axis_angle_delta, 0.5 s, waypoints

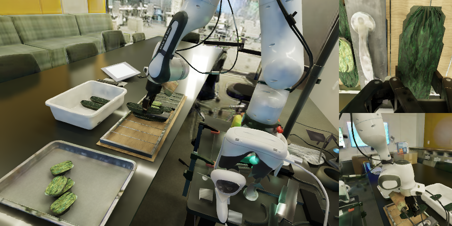R 502 -41 105, 20 3 -98, -12 99 0, 45. Camera 123 716 586, 28 -82 -50, -92 -38 12

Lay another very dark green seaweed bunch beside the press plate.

position: -0.2 -0.4 -1.4; rotation: 0.16 -0.98 0.09 0.8; gripper: 0.5
